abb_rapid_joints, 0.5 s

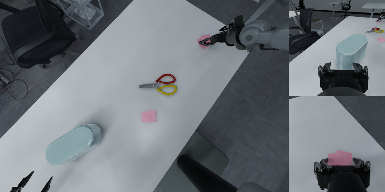R joints 11 10 -81 80 115 -15 19, 500 -615 10, 49 -21 -84, -40 -92 -1, 89. L joints -12 -49 84 -10 -83 -22 82, 628 419 125, 36 -73 -58, -90 -44 0, 81. Camera 444 -1 755, 14 -16 -98, -75 -66 0
T_ROB_R: MoveAbsJ [11.4,9.8,-81.3,79.5,115.4,-15.1,19.1], vmax, fine, tool0;
T_ROB_R: g_MoveTo 88.9;
T_ROB_L: MoveAbsJ [-11.7,-48.9,84.2,-10.4,-83.3,-22.2,82.0], vmax, fine, tool0;
T_ROB_L: g_MoveTo 80.8;

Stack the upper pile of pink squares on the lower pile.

T_ROB_R: MoveAbsJ [11.4,10.3,-81.4,80.0,115.1,-15.2,20.0], vmax, fine, tool0;
T_ROB_R: g_MoveTo 89.3;
T_ROB_L: MoveAbsJ [-11.7,-49.0,84.3,-10.4,-83.4,-22.2,82.0], vmax, fine, tool0;
T_ROB_L: g_MoveTo 80.3;
